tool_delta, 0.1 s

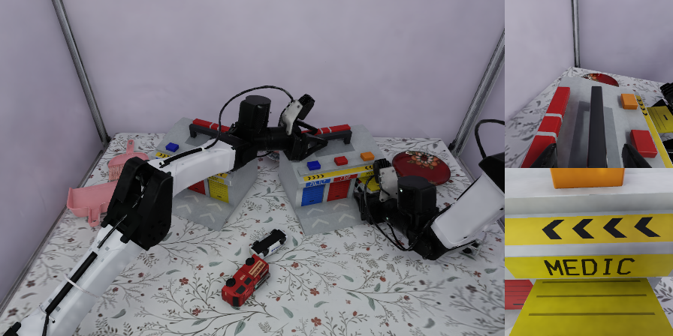R 291 611 624, -22 36 91, 97 -1 24, 58. L 156 485 699, 95 17 28, 28 -1 -96, 50. Camera 657, -1 64 77, 100 1 0

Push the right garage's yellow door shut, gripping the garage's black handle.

R481498469499503503500 L497502502499499499499
